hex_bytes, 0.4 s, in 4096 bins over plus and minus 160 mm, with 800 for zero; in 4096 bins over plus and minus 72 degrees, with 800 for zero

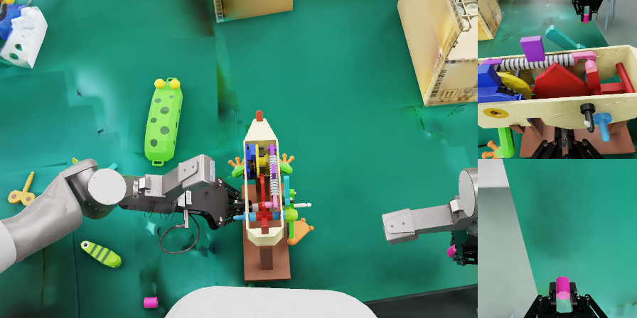R 328 956 327, 8 100 0, -1 0 100, 17. L -42 917 402, 87 49 7, 3 8 -100, 6. Camera 1010, -5 88 48, 100 6 0

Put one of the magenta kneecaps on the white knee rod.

BE797474E783B5678CFF6800800800800800800FFF
